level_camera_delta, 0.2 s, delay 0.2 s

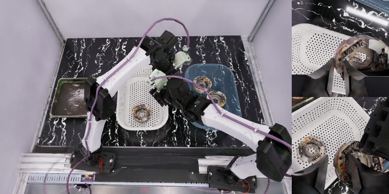R 19 768 443, -58 46 67, 65 -22 72, 41. L 45 774 510, 38 92 13, 31 0 -95, 18. Camera 973, -4 88 48, 100 4 0

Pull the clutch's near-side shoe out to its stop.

R501503499500500499499 L500500500500500500482
